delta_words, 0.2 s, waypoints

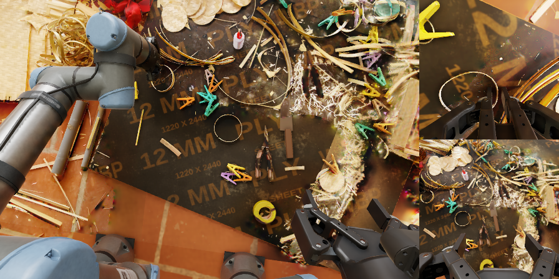R 169 341 -84, 6 88 48, 99 -1 -12, 88. L -209 746 261, 9 99 11, 3 -12 99, 17. Camera 763, -6 100 1, 100 6 0

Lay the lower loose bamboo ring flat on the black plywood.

L left 1 up 33 tipaway 0 close 1
